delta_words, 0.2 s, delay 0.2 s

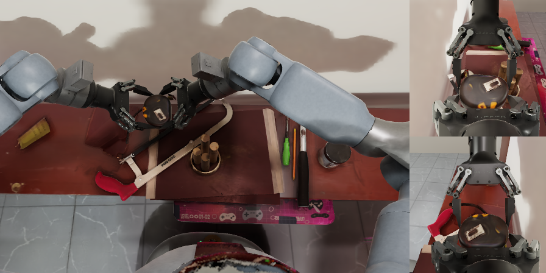R -113 793 333, -71 70 -6, -8 0 100, 88. L -130 793 333, 71 70 5, 7 0 -100, 86. Camera 993, 0 95 32, 100 0 0

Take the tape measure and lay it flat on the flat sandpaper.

R left 1 up 1 near 1 tipaway 0 open 16 L down 1 close 40
